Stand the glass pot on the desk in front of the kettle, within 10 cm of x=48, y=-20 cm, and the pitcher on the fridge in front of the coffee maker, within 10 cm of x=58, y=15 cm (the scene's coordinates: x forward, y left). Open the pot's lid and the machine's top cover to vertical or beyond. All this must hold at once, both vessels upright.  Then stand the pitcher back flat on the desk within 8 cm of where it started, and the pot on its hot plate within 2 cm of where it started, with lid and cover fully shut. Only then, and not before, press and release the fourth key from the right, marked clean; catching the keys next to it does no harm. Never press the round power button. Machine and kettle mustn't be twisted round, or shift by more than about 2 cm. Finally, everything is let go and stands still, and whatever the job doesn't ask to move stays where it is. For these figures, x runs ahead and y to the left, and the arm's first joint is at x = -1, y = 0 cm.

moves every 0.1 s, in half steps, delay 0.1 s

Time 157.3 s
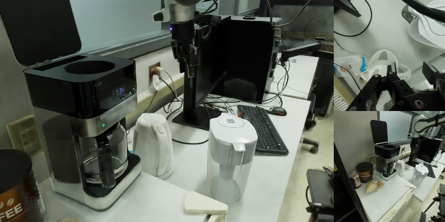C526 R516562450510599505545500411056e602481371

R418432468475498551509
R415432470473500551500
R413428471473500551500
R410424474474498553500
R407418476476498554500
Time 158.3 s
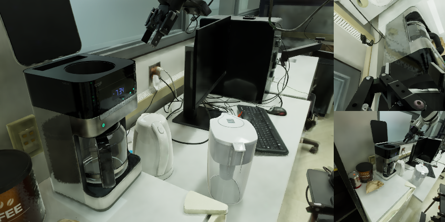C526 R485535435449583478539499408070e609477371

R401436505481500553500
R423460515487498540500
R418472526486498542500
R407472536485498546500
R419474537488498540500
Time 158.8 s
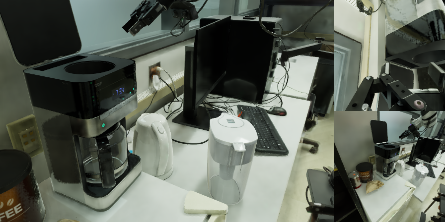C526 R471527432430565471537499407070e608479373

R415474542488500542500
R417472543488500542500
R418468541488500542500
R437474538493500533500
R445474540494500529500
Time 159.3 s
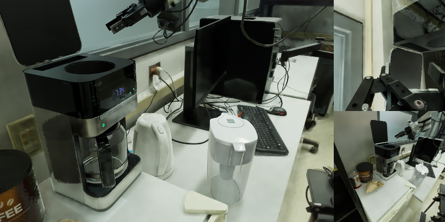C526 R458526434418547467536498407070e604485379

R452472538494500529500
R454470537494500527500
R458474538497500526500
R462476537497500524500
R467476536497500524500
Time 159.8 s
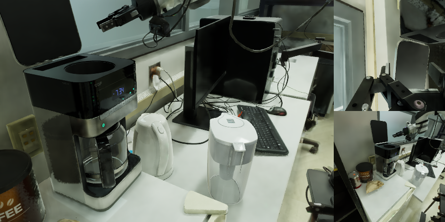C526 R452524435414538466536498407070e601490383

R467478536497500524500
R469478537497500524500
R473480536498502520500
R479482536499502518500
R484482533500502515500
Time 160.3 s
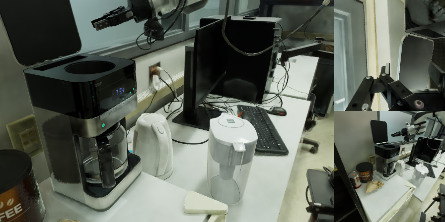C526 R448524436412532466535497407070e599493385

R489482532500500515500
R489482530501500513500
R491482531501500513500
R492484527501500511500
R495486519502500509500
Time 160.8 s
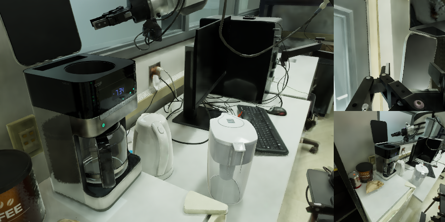C526 R447523438410529466535498406070e598495386

R499486512500498506500
R501490502
R503492497
R504496493
R504500493
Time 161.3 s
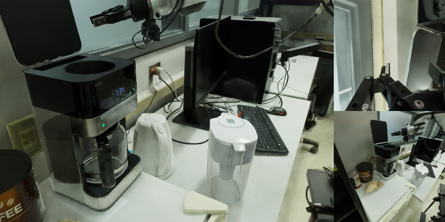C526 R446521441409525466535500406070e597498388

R504502495
R503504497
R502504499
R504504499
R504504499
R502504499
R502504499
R503504497
R502502499
hold
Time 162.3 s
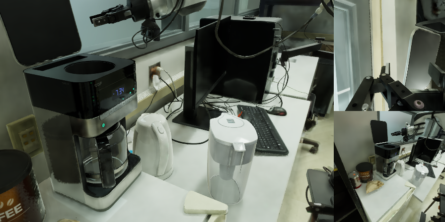C526 R446521440410525465536500407070e597498387

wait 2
R476500489
R448500477
R424500466
R408502465
R411504468
R423506472502506501500
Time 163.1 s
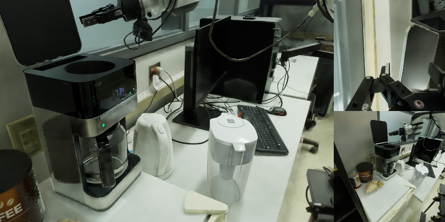C526 R439521433411526463538499408070e593500386

R445506474502508501500
R463504475500508500500
R490502483500508500500
R513502485500506500500
R534504485500506500500
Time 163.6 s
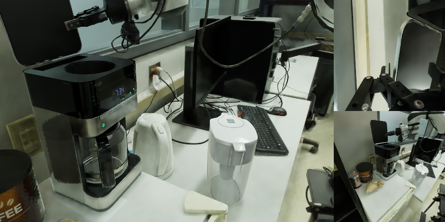C526 R432522426410526464537500407070e589502383

R549504483
R562514478
R571522477503504497500
R582530482505504491500
R589532488508504488500
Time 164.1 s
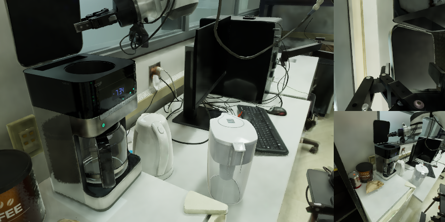C526 R440523424410524464537499407070e596493382

R593532493508502486500
R596528492509500484500
R594530489509498484500
R592532485509498484500
R582530488508498486500
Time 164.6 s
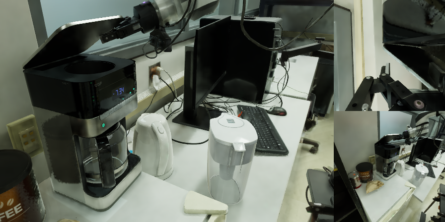C526 R455530425412534465537499407070e606484379

R574530488508496488500
R561532490507496490500
R552536492507496491500
R543526504505496495500
R538514513505496497500
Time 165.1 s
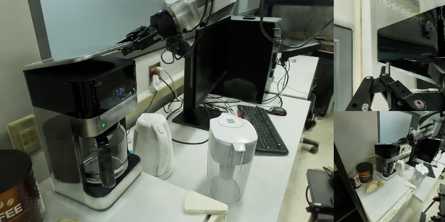C526 R468539425416541465537499407070e611479376

R535502523
R534494526
R546494499505500495460
R559498469507502490460
R563500447508504488460
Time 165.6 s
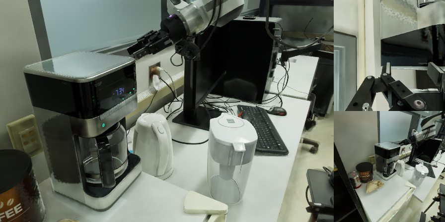C526 R475542429416543466537498407062e614477375

R570500430510506486460
R575502428511510484460
R573504433511512484461
R564512429511516482470
R553516424511518482479
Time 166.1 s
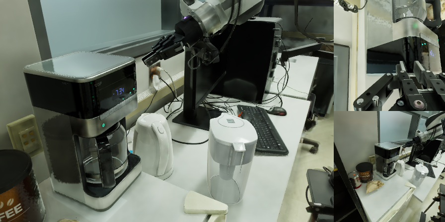C526 R487545418420551469535498406017e620469363

R541518422511518482488
R521522412509520482500
R507524410509522484500
R497522416508522486500
R495512438505516489500
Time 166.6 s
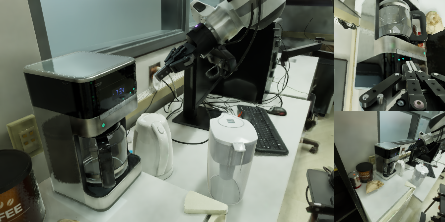C526 R494552404423561479525498403000e624464348

R491506450505514491500
R489500459504514493500
R486500463504514495500
R482496462505512497500
R481492465505510497500
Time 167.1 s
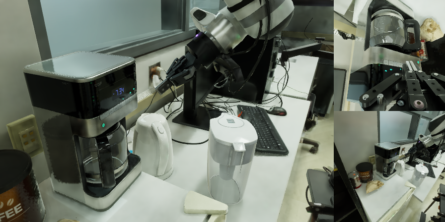C526 R495557396426566485518498402000e625464342

R482490470504508499500
R481486472502508499500
R481486472502508499500
R481486472502506499500
R480486474504506499500
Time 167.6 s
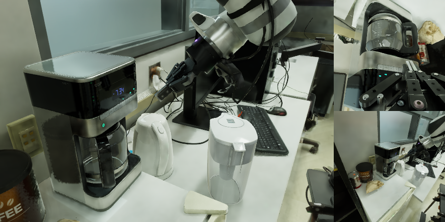C526 R495560392428568488514498401000e625463341

R481482480
R480480484
R481478486
R480476488
R480476488
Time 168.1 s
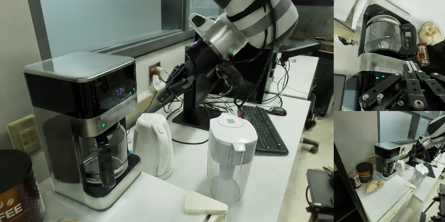C526 R495560391428569490513499401000e625463340

R480476488
R480478488
R484482491
R490490499
R495498505
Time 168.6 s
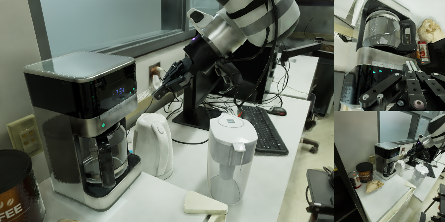C526 R493558389428569492512500401000e625463339

R498502506
R498504506
R498504506
R498504506
R498504506
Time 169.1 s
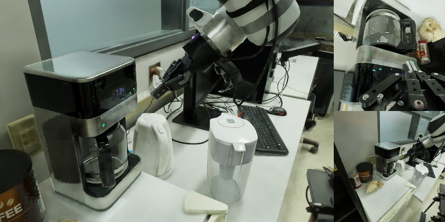C526 R493557389428569492512501401000e625463338

R499504504
R498504501
R498504501
hold
hold
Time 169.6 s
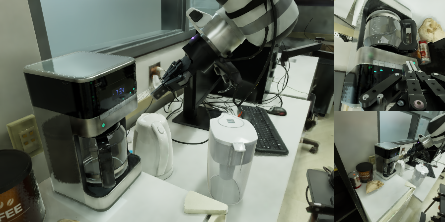C526 R493558389428569492512500401000e625463339

hold
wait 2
R479514500
R455528504
R436540505
R430546505
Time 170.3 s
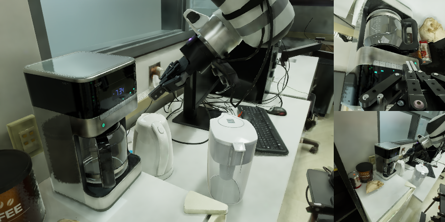C526 R490559390428569492512500401000e623464342

R435542502
R443534504
R451526505
R462516502
R468508501
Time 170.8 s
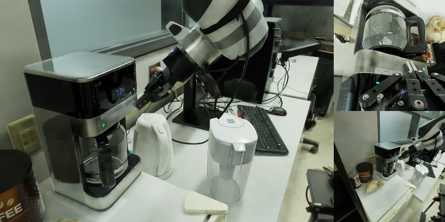C526 R481565391428569491512499401000e616467352

R473504501
R480502498
R481502501
R481502501
R483502501
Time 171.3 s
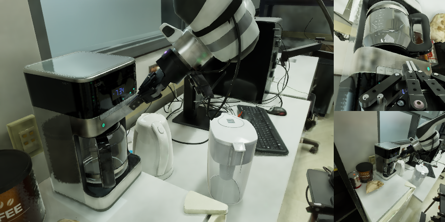C526 R478566392428568491513500401000e613469355

R483502501
R480502503
R483502501
R485502500
R487502501
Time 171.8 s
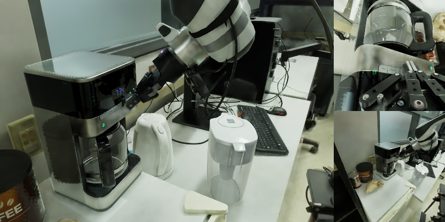C526 R476566393428569490514501401000e612470357

R487502501
R487502501
R487502501
R487502501
R487502501
R487502501
R487502501
R487502501
R487502501
R487502501
R509502490
R529502479
R553494474498504501540
R576484468500502500540
R601462468502500501540
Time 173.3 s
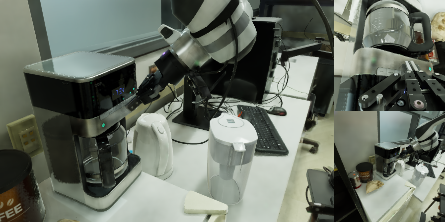C526 R478567392427568490512499401007e613469355

R617440469502500499540
R631428471502500499540
R639422473502500499540
R613442476501502498540
R581464477498504499540
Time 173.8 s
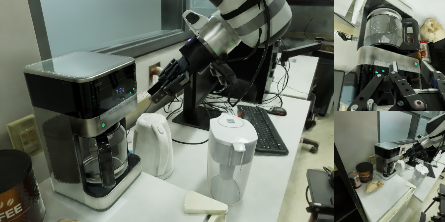C526 R493557390427568491514501401050e624464341

R552484477496504499534
R533498480496502499525
R523502484494502498517
R518500487494502500508
R513496489
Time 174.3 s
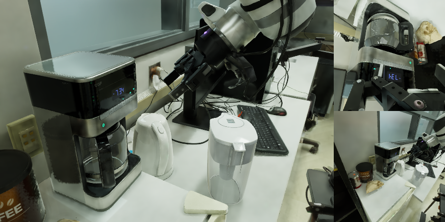C526 R500555388428569491513501401088e630463332

R510492493
R505492495
R503496497
hold
hold
